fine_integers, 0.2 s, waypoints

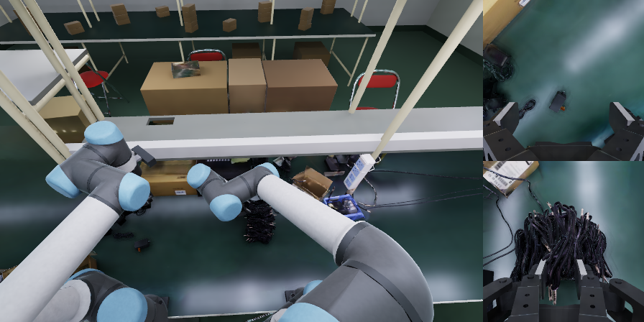R 330 -83 208, 9 -52 -85, -99 5 -13, 26. L 336 288 317, 1 0 -100, -66 -75 -1, 85. Camera -96 -50 967, 66 -2 -75, -4 -100 0
33002,-8316,20780,18659,-20348,6647,2557,33556,28832,31681,-29308,11085,-142,8494

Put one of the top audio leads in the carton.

33083,-8419,21082,18713,-20462,6649,11,33553,28834,31675,-29308,11085,-140,8492
